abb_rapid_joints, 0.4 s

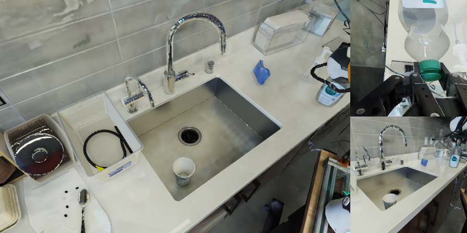R joints -103 -46 46 -156 8 152 40, 190 -431 411, -15 -61 -78, 97 -24 0, 29. Camera 412 491 931, 32 -54 -78, -86 -51 0
MoveAbsJ [-102.6,-45.6,45.9,-156.0,7.8,151.8,39.9], vmax, fine, tool0;
g_MoveTo 29.4;

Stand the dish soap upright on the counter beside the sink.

MoveAbsJ [-86.1,-53.8,38.9,-160.7,10.8,147.8,33.1], vmax, fine, tool0;
g_MoveTo 0.0;
